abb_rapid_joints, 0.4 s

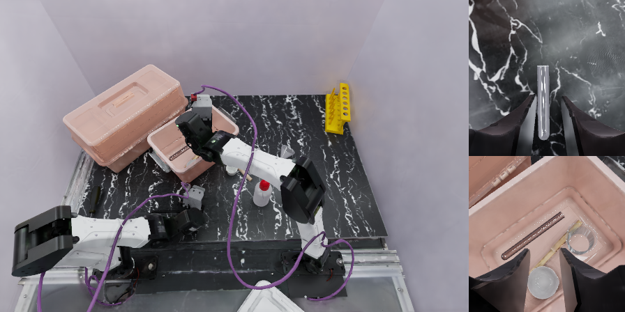R joints 52 113 99 -18 37 30, 404 75 205, 89 16 -44, 11 -98 -13, 32. L joints -70 72 23 -4 -34 -37, 163 88 19, 70 -27 -66, -36 -93 0, 29. Camera -153 -28 897, 54 -3 -84, -2 -100 2
T_ROB_R: MoveAbsJ [52.5,113.3,98.8,-18.1,37.0,30.2], vmax, fine, tool0;
T_ROB_R: g_MoveTo 32.4;
T_ROB_L: MoveAbsJ [-69.5,72.4,23.4,-4.1,-34.2,-36.8], vmax, fine, tool0;
T_ROB_L: g_MoveTo 28.6;

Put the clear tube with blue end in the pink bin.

T_ROB_R: MoveAbsJ [47.4,102.9,92.5,-23.0,16.5,20.1], vmax, fine, tool0;
T_ROB_R: g_MoveTo 41.4;
T_ROB_L: MoveAbsJ [-69.2,72.9,22.2,-4.1,-33.4,-37.1], vmax, fine, tool0;
T_ROB_L: g_MoveTo 2.0;
